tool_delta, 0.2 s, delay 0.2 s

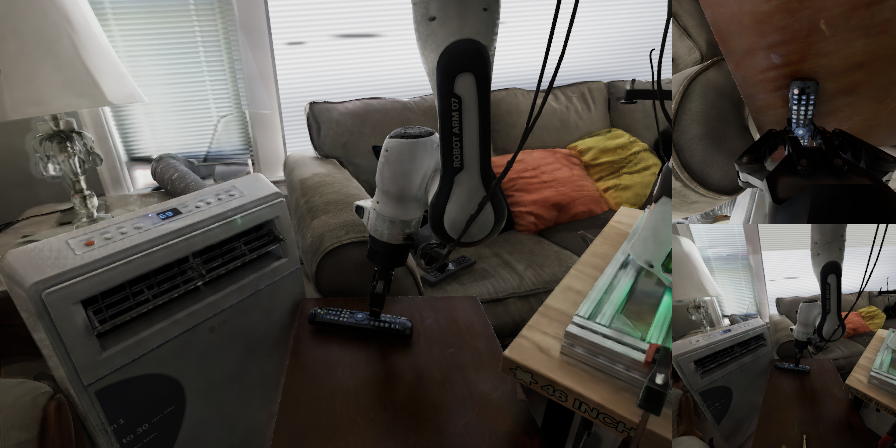R 54 470 583, -15 99 5, -26 0 -97, 32. Camera 524, -2 44 90, 100 6 0

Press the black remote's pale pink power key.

R531497488500491501468
